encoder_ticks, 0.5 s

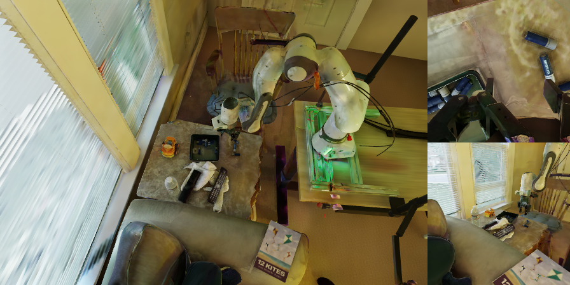R joints -19 42 10 -125 -31 166 -48, 517 -47 90, 1 -1 -100, -92 39 -1, 61. Camera 519 729 1494, 5 -46 -89, -100 -10 0
1827,2524,2160,624,1690,3940,1503,61

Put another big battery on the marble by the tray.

1810,2636,2240,826,1685,3813,1314,61
